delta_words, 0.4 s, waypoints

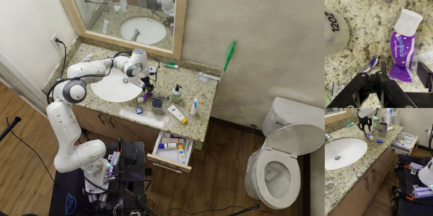R -113 1281 773, 7 97 -25, -76 22 61, 51. Camera 1332, 0 89 45, 100 0 0

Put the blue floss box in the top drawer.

R left 25 up 52 near 20 tipaway 2 cw 24 tipright 4 close 1
